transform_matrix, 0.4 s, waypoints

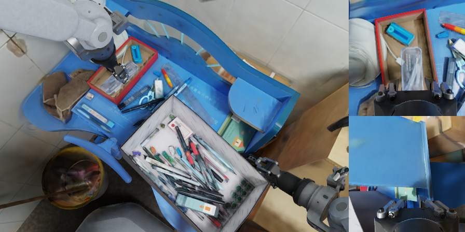R 511 -133 31, 14 78 -61, -9 -60 -79, 23. L 511 327 37, 10 4 -99, -13 -99 -6, 56. Camera 289 -29 780, 27 17 -95, 56 -83 1
right matrix: 0.986 -0.086 0.144 0.511 -0.167 -0.605 0.779 -0.133 0.020 -0.792 -0.611 0.031; gripper: 0.023
left matrix: 0.987 -0.126 0.098 0.511 -0.131 -0.990 0.043 0.327 0.092 -0.055 -0.994 0.037; gripper: 0.056

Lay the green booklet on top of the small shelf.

right matrix: 0.985 -0.088 0.147 0.513 -0.170 -0.609 0.775 -0.126 0.021 -0.789 -0.614 0.017; gripper: 0.022
left matrix: 0.987 -0.128 0.099 0.511 -0.133 -0.990 0.043 0.327 0.092 -0.055 -0.994 0.037
